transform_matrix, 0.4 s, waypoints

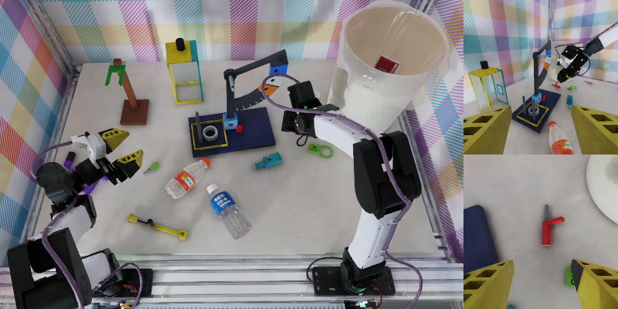R 440 -210 77, 54 -8 -84, -18 -98 -2, 60. L 277 237 240, 61 -79 7, -79 -61 1, 63. Camera -166 -6 948, 50 1 -87, -1 -100 -1
right matrix: 0.820 -0.184 0.542 0.440 -0.165 -0.983 -0.083 -0.210 0.547 -0.022 -0.837 0.077; gripper: 0.060
left matrix: -0.032 -0.795 0.606 0.277 0.060 -0.607 -0.793 0.237 0.998 0.011 0.067 0.240; gripper: 0.063

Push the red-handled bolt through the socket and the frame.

right matrix: 0.851 -0.207 0.482 0.440 -0.182 -0.978 -0.099 -0.213 0.492 -0.003 -0.870 0.063; gripper: 0.061
left matrix: -0.033 -0.795 0.605 0.277 0.058 -0.606 -0.793 0.237 0.998 0.009 0.066 0.240
